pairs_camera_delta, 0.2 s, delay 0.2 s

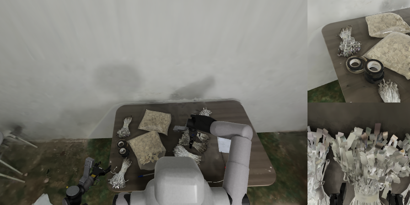R 298 313 1232, 19 68 71, 49 -69 53, 65. L -321 408 1047, 31 -23 92, 94 25 -25, 70. Camera 1185, -3 -63 -78

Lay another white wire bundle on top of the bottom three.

R: position x=-4 y=-54 z=-45 rotation rx=+1.9 ry=+0.0 rz=+2.8
